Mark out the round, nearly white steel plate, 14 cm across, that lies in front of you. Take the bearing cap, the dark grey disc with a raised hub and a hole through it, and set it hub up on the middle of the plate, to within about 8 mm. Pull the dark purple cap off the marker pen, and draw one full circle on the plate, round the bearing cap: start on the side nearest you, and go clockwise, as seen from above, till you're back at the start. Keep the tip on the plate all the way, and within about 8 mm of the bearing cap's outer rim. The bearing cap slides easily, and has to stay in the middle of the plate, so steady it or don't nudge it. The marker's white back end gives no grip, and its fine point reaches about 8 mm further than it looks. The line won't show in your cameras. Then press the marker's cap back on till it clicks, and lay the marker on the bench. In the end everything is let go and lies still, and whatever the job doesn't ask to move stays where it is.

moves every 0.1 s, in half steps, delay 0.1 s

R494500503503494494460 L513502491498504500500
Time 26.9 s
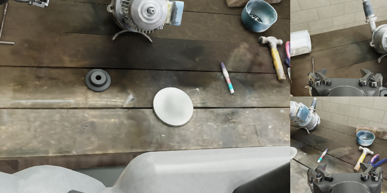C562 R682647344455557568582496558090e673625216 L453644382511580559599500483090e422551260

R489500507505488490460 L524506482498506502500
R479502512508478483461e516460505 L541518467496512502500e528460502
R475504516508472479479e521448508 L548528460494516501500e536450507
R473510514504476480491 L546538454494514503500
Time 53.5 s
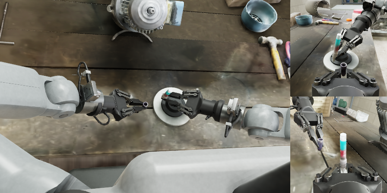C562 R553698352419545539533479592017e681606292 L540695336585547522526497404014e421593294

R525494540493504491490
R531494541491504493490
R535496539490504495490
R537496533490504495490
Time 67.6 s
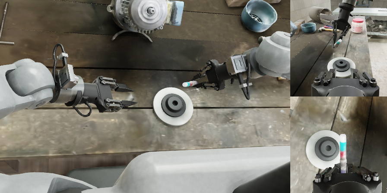C562 R577688359470593520460469586017e677590301 L527673333585547523527498404040e410585266

R544506530515478471490
R544508526513478471490
R544510528512478473490
R544512528512478473490
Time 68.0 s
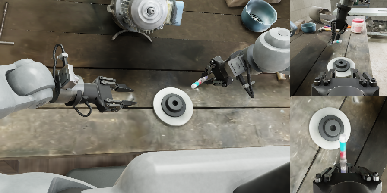C562 R586689364484595525443470577017e674585304 L527673332585547523527498404040e410585266

R546516526511478471490
R544516524511478471490
R542518524513478471490
R542522522513478471490
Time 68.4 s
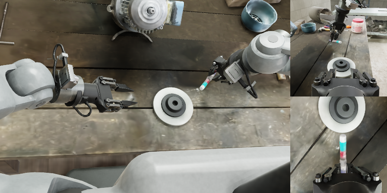C562 R595693370499595532427477564017e671582308 L527673332585547523527498404040e410585266

R538528519511478471490
R537530517511478471490
R535538515511478471490
R533546511509478471490
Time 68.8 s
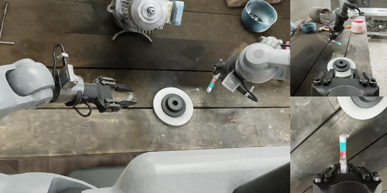C562 R605699376514589544413489549017e666580314 L527673332585547523527498404040e410585266

R522546506506484476490
R512542501504488482490e475524532
R504532498501492490490e490528517
R500528496
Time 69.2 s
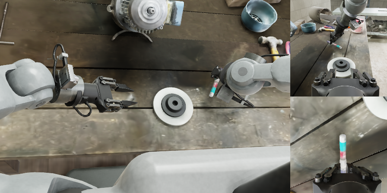C562 R608705377521585548409499541017e661582320 L527673332585547523527498404040e410585266

R498520498
R498518500
R496514500
R498512500e506522499
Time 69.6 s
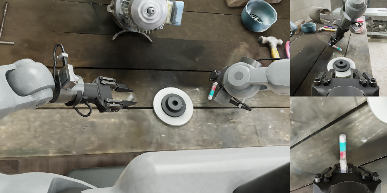C562 R609710377521585548409499541017e661585321 L527673332585547523527498404040e410585266

R496506500500498500520e510522495
R500504498500500502520
R500500498500502500517
R498498498500500500505
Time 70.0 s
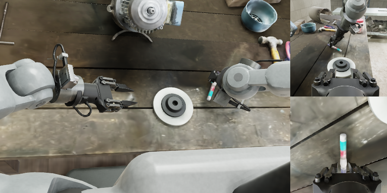C562 R608710377521585549409499540032e662587320 L527673332585547523527498404040e410585266

R496484500
R496470500e518500481
R500448502e525494472
R498440502
